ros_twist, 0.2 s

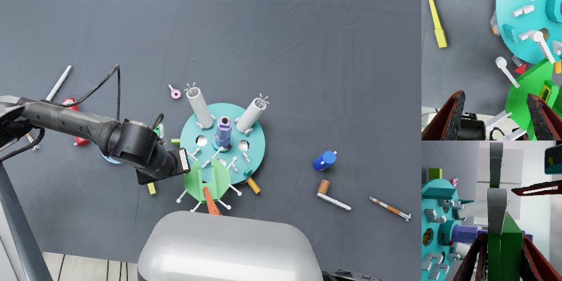R 266 36 171, 89 45 -7, 5 5 100, 22. L 300 122 189, 1 -19 -98, 33 -93 18, 51. Camera 159 23 1027, 26 3 -96, 10 -99 0

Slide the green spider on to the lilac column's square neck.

right_twist: {linear: {x: 0.009, y: -0.010, z: -0.006}, angular: {x: 0.03, y: -0.01, z: -0.07}}
right_gripper: {position: 0.008}
left_twist: {linear: {x: 0.006, y: 0.033, z: -0.048}, angular: {x: 0.02, y: 0.12, z: -0.02}}
left_gripper: {position: 0.052}
